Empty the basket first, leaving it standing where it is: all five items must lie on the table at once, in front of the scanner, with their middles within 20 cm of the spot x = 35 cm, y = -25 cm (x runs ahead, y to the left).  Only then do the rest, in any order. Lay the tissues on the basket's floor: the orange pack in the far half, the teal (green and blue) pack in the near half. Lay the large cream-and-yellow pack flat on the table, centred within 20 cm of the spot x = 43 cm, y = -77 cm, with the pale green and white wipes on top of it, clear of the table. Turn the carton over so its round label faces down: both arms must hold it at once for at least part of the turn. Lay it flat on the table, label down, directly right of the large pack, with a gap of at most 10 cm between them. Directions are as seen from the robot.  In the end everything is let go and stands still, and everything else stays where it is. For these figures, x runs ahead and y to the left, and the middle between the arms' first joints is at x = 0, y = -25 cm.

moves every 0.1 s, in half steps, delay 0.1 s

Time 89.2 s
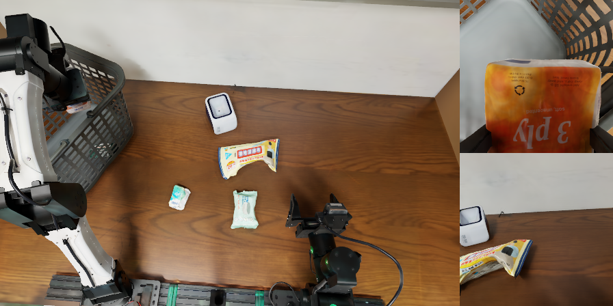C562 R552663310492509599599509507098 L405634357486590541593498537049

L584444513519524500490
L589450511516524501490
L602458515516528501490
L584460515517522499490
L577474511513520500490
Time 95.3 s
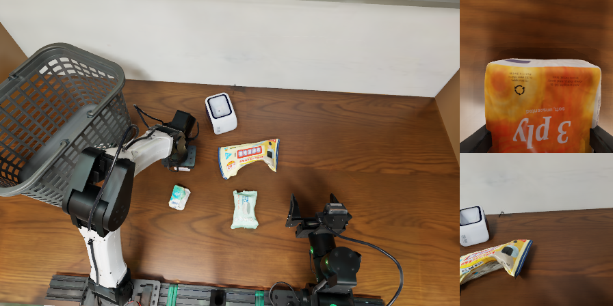C562 R552663310492509599599509507098 L460705350498597525600503498049

L498500499500500500530
L498500499500500500509
hold
hold
hold
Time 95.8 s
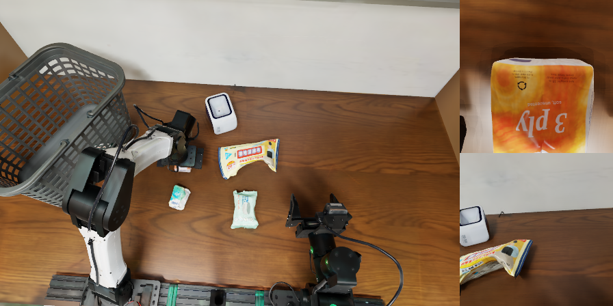C562 R552663310492509599599509507098 L460705351498597525600503498095

hold
L499478496505500497500
L500456494510500495500
L499430491515498494500
L498414487516498495500
L487394483509492497500
L478382478501486498500
L472364497503482497500
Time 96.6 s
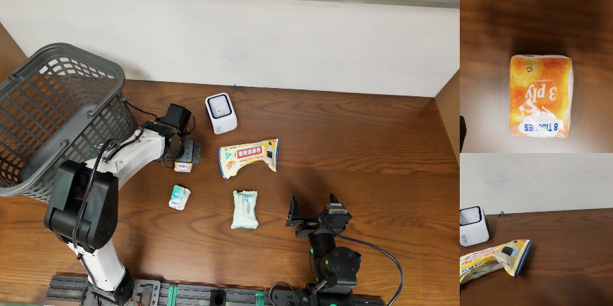C562 R552663310492509599599509507098 L460692349499595530600501498095

L469344517513480494500
L454344518515476494493
L447350514515476494493
L439356511515474494487
L436358508515474494490
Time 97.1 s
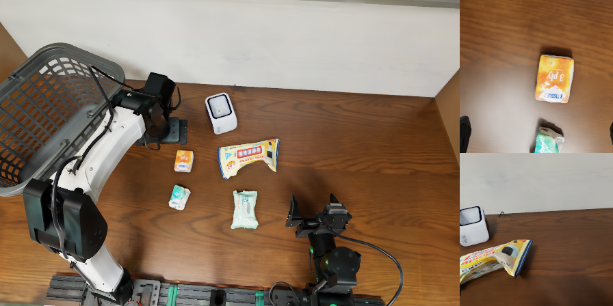C562 R552663310492509599599509507098 L453664350497595532600500509087

L431360505516472495500
L429364504519472494500
L419378503519470494500
L411392502518466491500
L412426505513468492500
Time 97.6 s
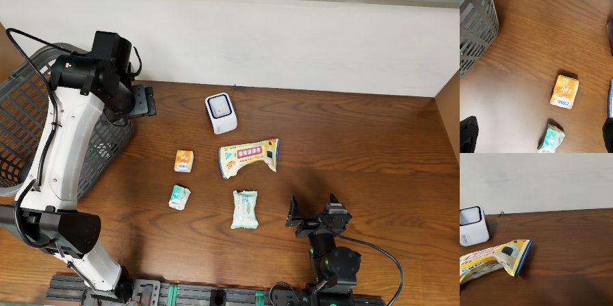C562 R552663310492509599599509507098 L438635351494590542596495526080

L419456509509470491500
L425474509504472487500
L452490505502480488500
L449502508501480485500
L442510510499478483500
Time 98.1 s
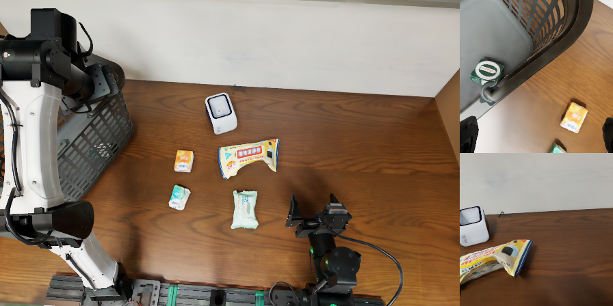C562 R552663310492509599599509507098 L421624352487587548590490543080

L423512515501472479500
L451514509499480483500
L456526506496480480500
L451532509497476478500
L441538512496474475500
